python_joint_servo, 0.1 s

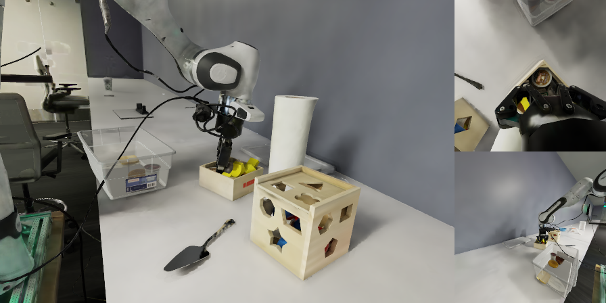R joints 7 12 -3 -121 6 125 25, 526 59 49, -16 7 -98, 39 92 0, 52. Camera 209 -628 359, 42 85 -31, 90 -43 5
arm.servo_j([0.129, 0.204, -0.049, -2.117, 0.099, 2.180, 0.434])
arm.gripper.move(0.052)

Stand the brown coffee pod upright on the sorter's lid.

arm.servo_j([0.129, 0.205, -0.050, -2.111, 0.099, 2.176, 0.435])
arm.gripper.move(0.048)
